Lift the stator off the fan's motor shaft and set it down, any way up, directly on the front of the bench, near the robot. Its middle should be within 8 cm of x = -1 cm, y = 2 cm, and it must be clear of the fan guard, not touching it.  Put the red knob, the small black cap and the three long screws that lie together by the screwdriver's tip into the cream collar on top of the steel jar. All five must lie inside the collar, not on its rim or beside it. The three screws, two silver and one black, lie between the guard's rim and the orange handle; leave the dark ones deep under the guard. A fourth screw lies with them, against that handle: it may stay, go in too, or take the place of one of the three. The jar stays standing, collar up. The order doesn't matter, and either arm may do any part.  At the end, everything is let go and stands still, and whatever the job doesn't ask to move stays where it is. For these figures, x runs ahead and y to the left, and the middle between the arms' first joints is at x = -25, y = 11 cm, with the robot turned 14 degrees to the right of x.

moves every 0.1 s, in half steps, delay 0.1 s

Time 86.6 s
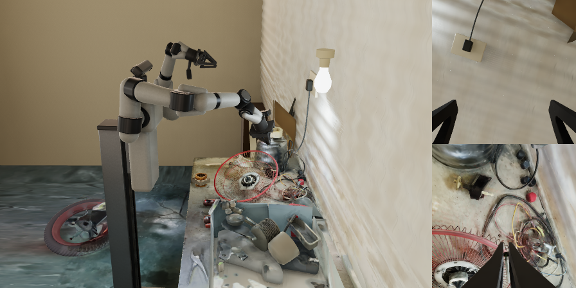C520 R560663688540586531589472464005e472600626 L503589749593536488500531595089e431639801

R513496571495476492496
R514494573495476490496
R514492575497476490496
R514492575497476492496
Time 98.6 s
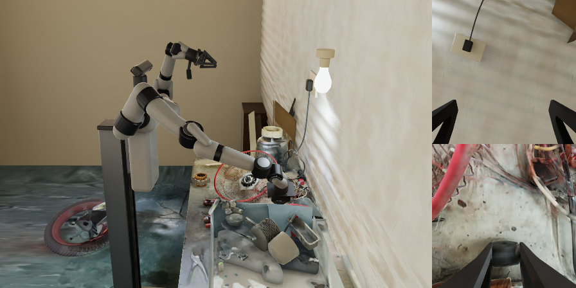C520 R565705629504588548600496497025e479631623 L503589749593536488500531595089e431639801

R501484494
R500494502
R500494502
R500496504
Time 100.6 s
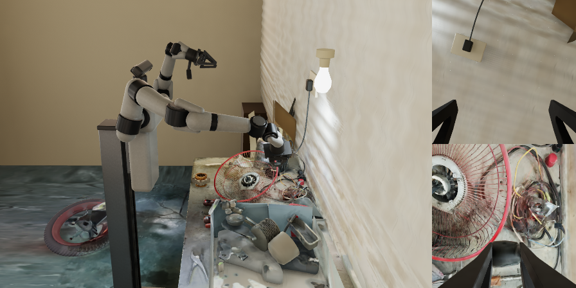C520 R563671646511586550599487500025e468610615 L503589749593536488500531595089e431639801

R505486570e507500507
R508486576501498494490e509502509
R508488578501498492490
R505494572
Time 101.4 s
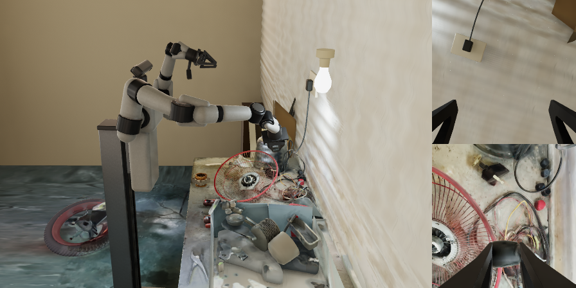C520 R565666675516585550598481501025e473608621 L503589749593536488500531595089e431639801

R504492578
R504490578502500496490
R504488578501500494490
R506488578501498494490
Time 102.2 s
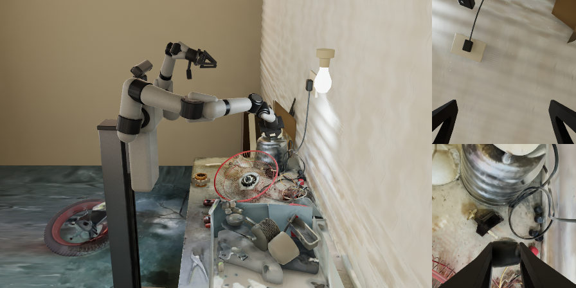C520 R566663705519583552597476503025e480609634 L503589749593536488500531595089e431639801

R510488575499500492490e521514544
R508490576501500494490
R506496574502500496490
R508492574501500494490
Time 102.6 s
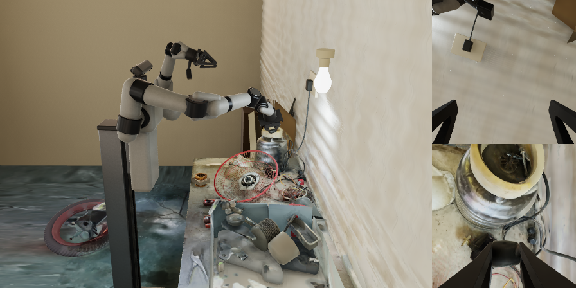C520 R567660720522583552596473503025e483610643 L503589749593536488500531595089e431639801

R508490576499500494490
R506492578499500494490
R506492578501500494490
R506492576501498494490
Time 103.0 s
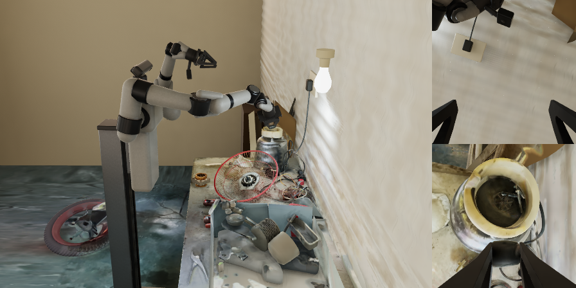C520 R568659735524582552595470503025e485611655 L503589749593536488500531595089e431639801

R505494546
R504508536
R509520531
R507524533502500498490
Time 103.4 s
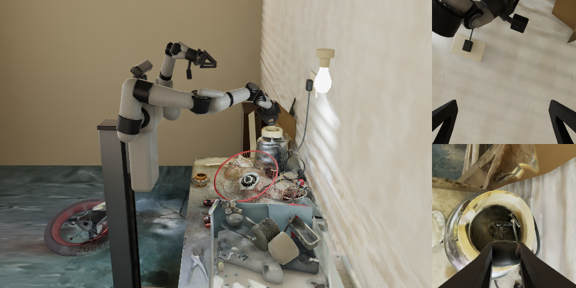C520 R569658743526582552595468504025e486611663 L503589749593536488500531595089e431639801

R502518536
R505510526
R505512514
R505514510
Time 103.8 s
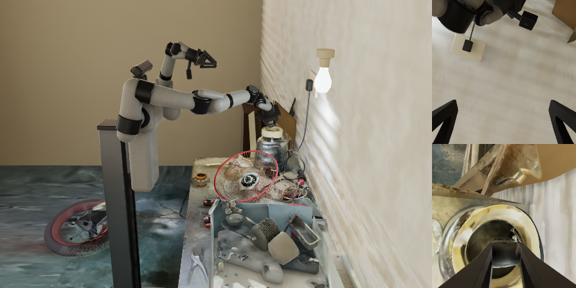C520 R569662749526581552595468504025e485613670 L503589749593536488500531595089e431639801

R505514506
R505512506
R505512506
R504510504
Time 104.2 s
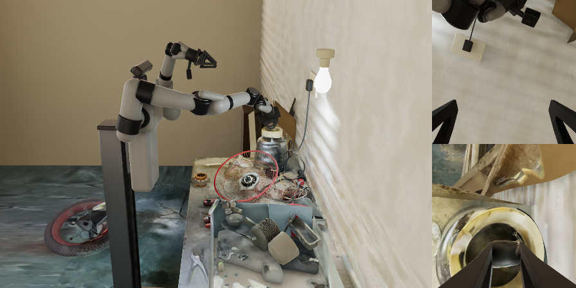C520 R570665750526581552595468504025e485615671 L503589749593536488500531595089e431639801

R504508504
R504508502
R504506502502500496514
R504502502500500496510
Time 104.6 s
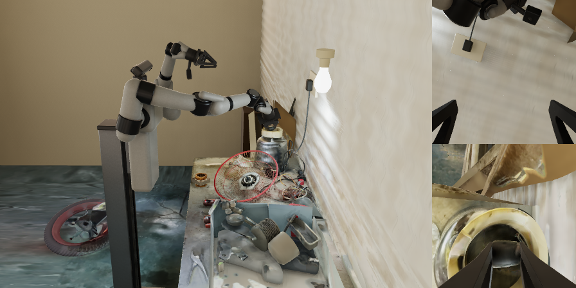C520 R570667750526581552595468504025e485615672 L503589749593536488500531595089e431639801

R502500502500500498508
hold
hold
hold
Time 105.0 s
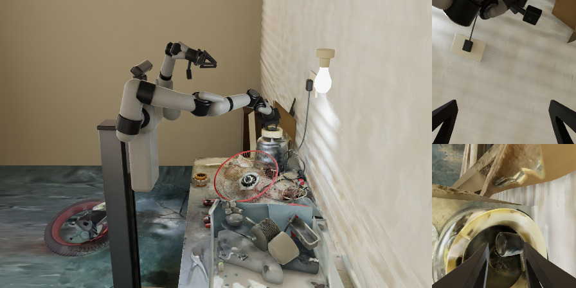C520 R570667750527581553594467503034e486616671 L503589749593536488500531595089e431639801

hold
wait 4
R500490498
R500478498
R495462492
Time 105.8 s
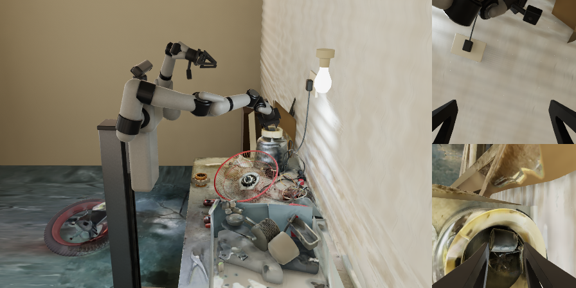C520 R570667750527581552594466503034e486616672 L503589749593536488500531595089e431639801

R492446485
R486458459
R485474433498506502500
R489484417496510500500
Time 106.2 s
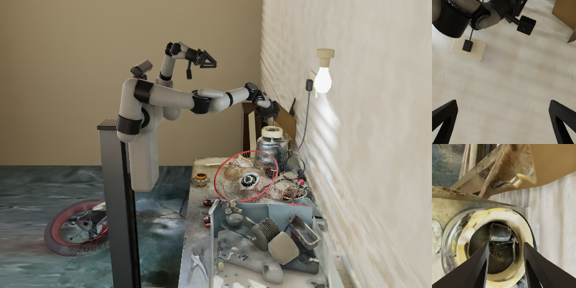C520 R568658747527580554594465504034e485612664 L503589749593536488500531595089e431639801

R491490414496510500500
R490492419498508498500
R486496421498508498500
R485498417496510500500
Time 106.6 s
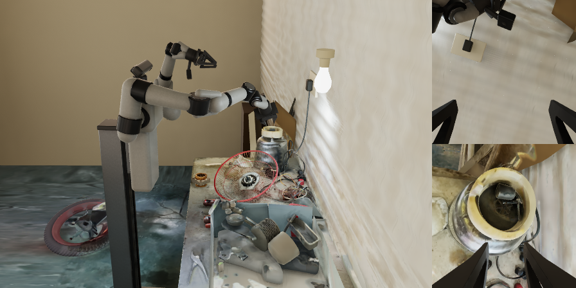C520 R565656732530580551593464501034e484609649 L503589749593536488500531595089e431639801

R487496417496510500500
R486494421498508500500
R484496421498508500500
R483498417498510500500
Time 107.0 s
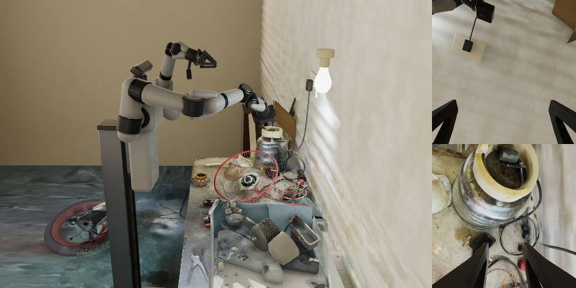C520 R562655718533581549593464497034e480607636 L503589749593536488500531595089e431639801

R484498419496510500500e470496439
R484496419496508500500e468496443
R484496421498508500500
R486500419498508500500
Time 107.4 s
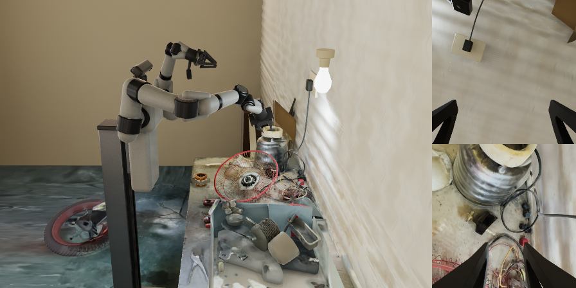C520 R559654703537581545592462493034e474606625 L503589749593536488500531595089e431639801

R482500423498508500500
R480500426498508500500
R480498426500506500500
R480496424500506500500
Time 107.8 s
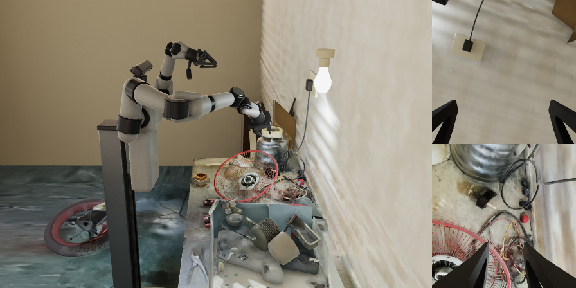C520 R556654688540582542592461489034e466603615 L503589749593536488500531595089e431639801

R480496424498508500500
R480498426498508500500
R481494430500506500500
R481494436500506500500
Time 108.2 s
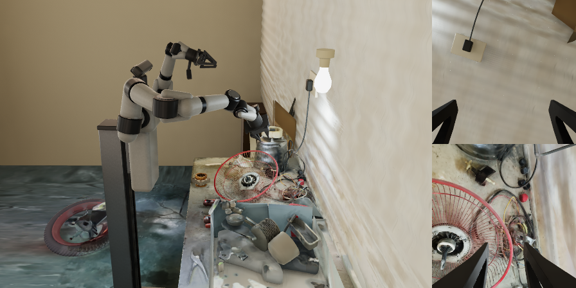C520 R553654673542581540590460486034e457601608 L503589749593536488500531595089e431639801

R482496444498506502500
R484498459
R487498475500502502500
R488500479
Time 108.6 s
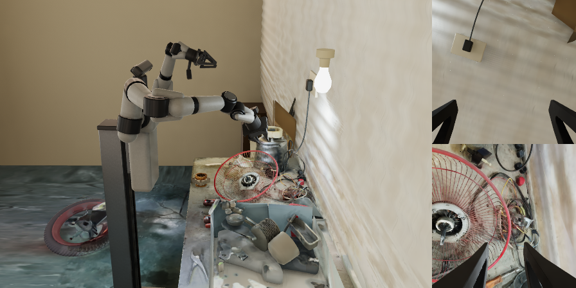C520 R551653662545581537589459482034e451599605 L503589749593536488500531595089e431639801

R488498481
R488498481500502502500
R488500485
R489500489
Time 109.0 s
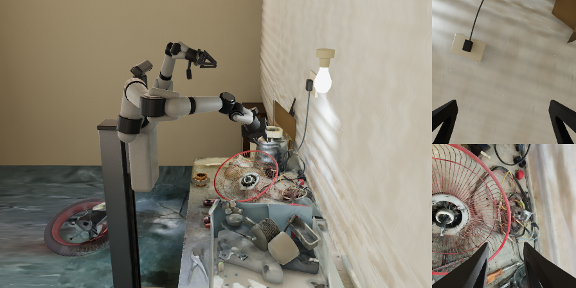C520 R550653658545581537589459481034e448599603 L503589749593536488500531595089e431639801

R491498489
R491500491
R491500493500500502500
R491500493
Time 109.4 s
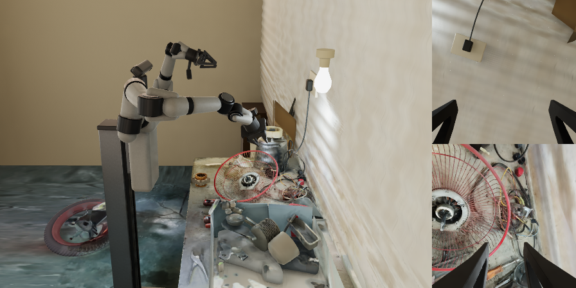C520 R549652656546581536589458481034e447598603 L503589749593536488500531595089e431639801

R491500495
R494502499
R492502503
R492502503
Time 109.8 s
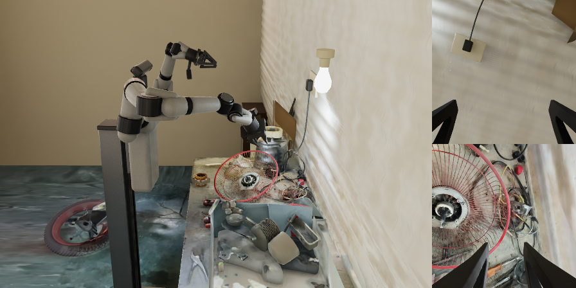C520 R549652655546581536589458481034e446598602 L503589749593536488500531595089e431639801

R494502503
R494502503
R496500502
R496498502
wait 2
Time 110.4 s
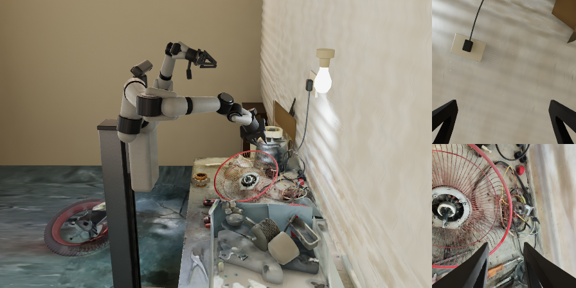C520 R548653655545581536589459481034e446598602 L503589749593536488500531595089e431639801

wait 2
L501500494498502502500e502498500
L502502478493510507500e504492502
L503504453485520512500e510486503
L507502431474528521500e516478502
L505500413467534528500e523470504
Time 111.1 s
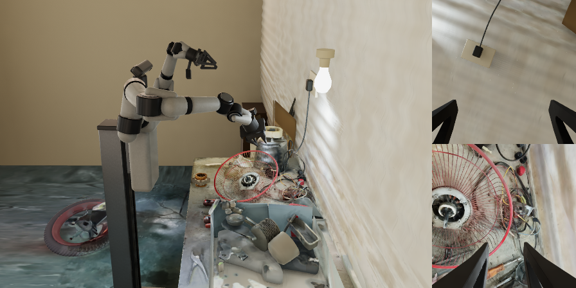C520 R548652655545581537589459481034e446598602 L503590745590538481505535593089e432638801

L502494399461540532500e526464501
L503490397454538541500e530460501
L505480395447536548500e536456498
L516478398443532554500e540454496
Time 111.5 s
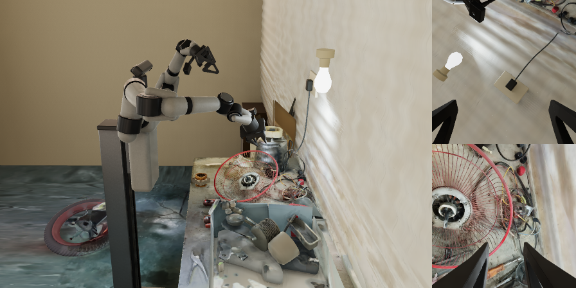C520 R548652655545581537589459481034e446598602 L503589723566547442515568572089e438630801

L526470405440524559500e543450491
L541468411440516565500e547450485
L566478423441506572500e550450481
L593502432446494578500e552454479
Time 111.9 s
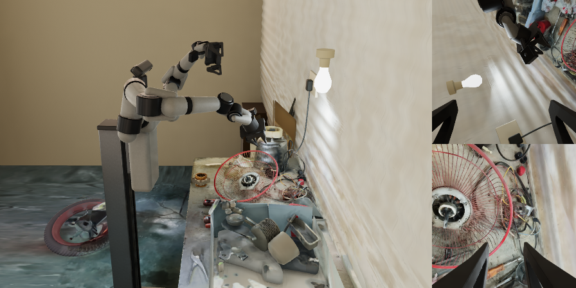C520 R548652655545581537589459481034e446598602 L509582704536537414487593535089e446621799

L617530442452482581500e554456474
L624550451460474579500e553458470
L631582464470464580500e553462466
L626612475480458578500e553466464
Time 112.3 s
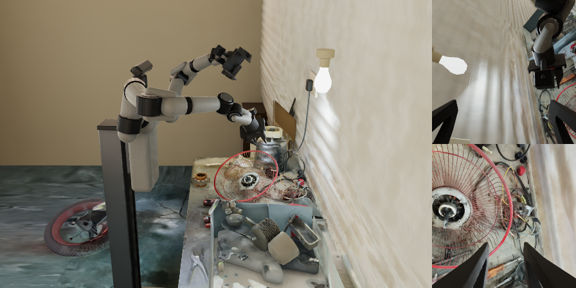C520 R548652655545581537589459481034e446598602 L533588693532525408434575497089e457612794

L613634484490456575500e550470463
L596652496499456570500e548474461
L575658508507456564500e544478461
L552658519514458559500e540482464
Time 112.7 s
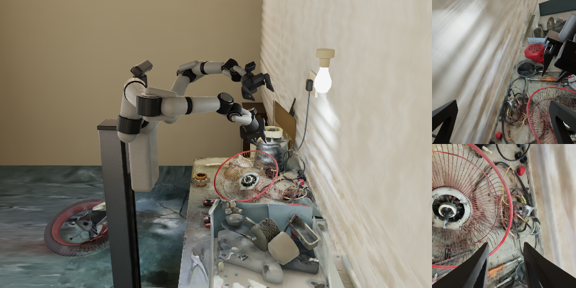C520 R548652655545581537589459481034e446598602 L554616692543539419411531467089e466606787

L533646525518462552500e536486464
L519630526519468544500e531490467
L507612527518474536500e527492471
L499590526517478528500e520494478
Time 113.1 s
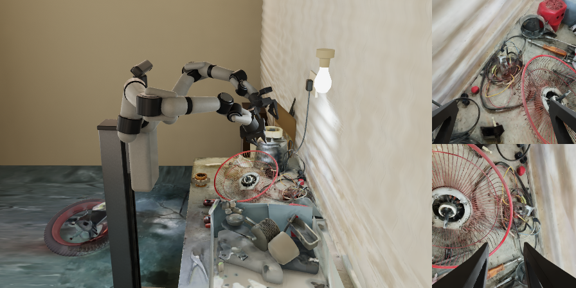C520 R548652655545581537589459481034e446598602 L560644696544564436416504447089e473604780

L496564521512484521500e514496482
L499536512507492513500e509498489
L503516508505496506500e506500495
L502504504
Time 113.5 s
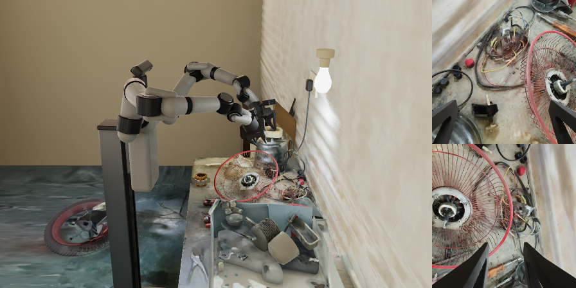C520 R548652655545581537589459481034e446598602 L560655700540573445420498439089e476603777

L500504502
L502504502
L500504502
L500504502
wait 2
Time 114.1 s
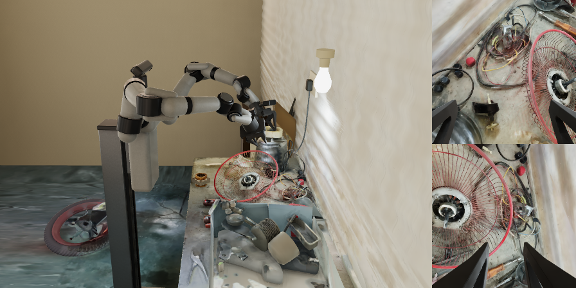C520 R548652655545581537589459481034e446598602 L560655700540574446421498439089e476603777

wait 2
L505498508500498498500e496500504
L513492527498494496500e491498511
L524484556495488494500e480496522
L533472583493482491500e469494533
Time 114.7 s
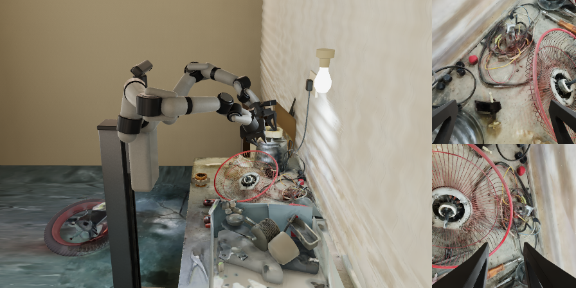C520 R548652655545581537589459481034e446598602 L561656704542574447423498436089e475603779

L534460597491480487500e458494543
L531456609486478485500e451498547
L524458616482476484500e445506552
L516460611478476484500e443516554
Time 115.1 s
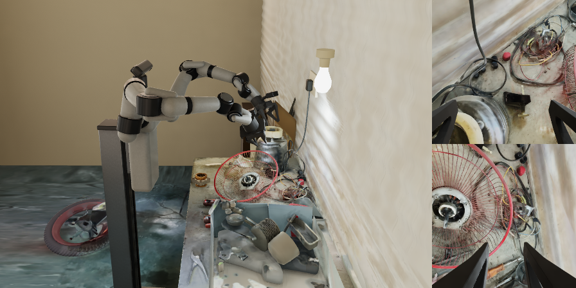C520 R548652655545581537589459481034e446598602 L568652722553568450433498426089e469602785

L508464596472480485500e443526552
L502468576468482483500e447536548
L493476547464488486500e452548543
L488478515460494484500e460556536
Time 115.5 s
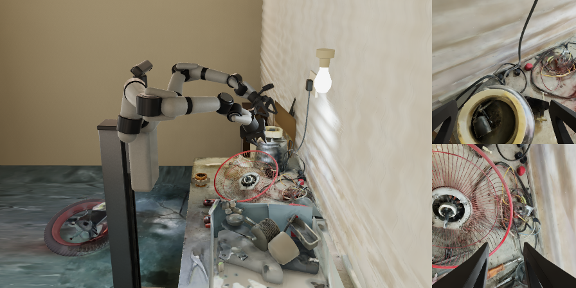C520 R548652655545581537589459481034e446598602 L570648745568552449447487416089e457609796

L486476485458498484500e471562527
L483472452456504484500e482568518
L484458425456510482500e493566511
L481466414458512486500e504560502
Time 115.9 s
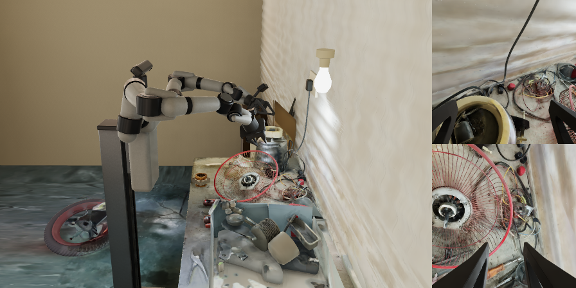C520 R548652655545581537589459481034e446598602 L567643743573529438446469422089e451621802

L469498399459516494500e512562497
L465514391460520500500e519568494
L460506389464522500500e525562493
L466496403470518499500e528548497
